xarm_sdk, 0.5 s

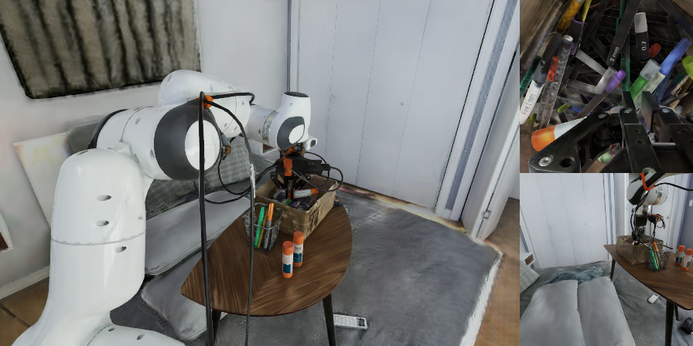R 678 79 79, 5 7 -100, -57 82 3, 15. Camera -55 -319 603, 72 51 -47, 57 -82 -2
arm.set_servo_cartesian([678.1, 79.4, 79.2, 178.4, 4.6, -145.0])
arm.set_gripper_position(143)

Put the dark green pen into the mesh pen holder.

arm.set_servo_cartesian([685.4, 78.3, 60.0, 179.0, 5.8, -144.1])
arm.set_gripper_position(152)
